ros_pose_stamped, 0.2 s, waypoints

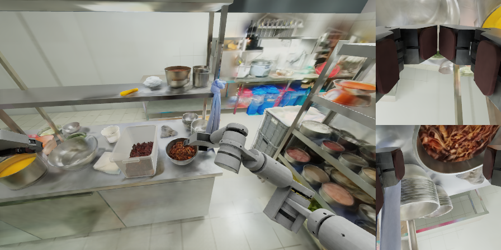R 641 -37 178, 62 25 -74, -5 96 28, 101. L 532 810 259, 59 27 -76, -40 92 1, 15. Base. Camera 54 -1 753, 82 1 -58, 0 -100 -1
right_pose: {position: {x: 0.6411, y: -0.0372, z: 0.1776}, orientation: {x: 0.023, y: 0.934, z: 0.144, w: 0.327}}
right_gripper: {position: 0.1010}
left_pose: {position: {x: 0.5317, y: 0.8098, z: 0.2591}, orientation: {x: -0.190, y: 0.920, z: 0.076, w: 0.335}}
left_gripper: {position: 0.0146}
base: {forward: 0.0000, left: 0.0000, turn_left: 0.000}

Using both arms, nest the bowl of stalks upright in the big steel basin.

right_pose: {position: {x: 0.6413, y: -0.0376, z: 0.1750}, orientation: {x: 0.023, y: 0.934, z: 0.144, w: 0.327}}
left_pose: {position: {x: 0.5328, y: 0.8106, z: 0.2569}, orientation: {x: -0.191, y: 0.919, z: 0.076, w: 0.336}}
left_gripper: {position: 0.0138}
base: {forward: 0.0001, left: 0.0000, turn_left: 0.000}
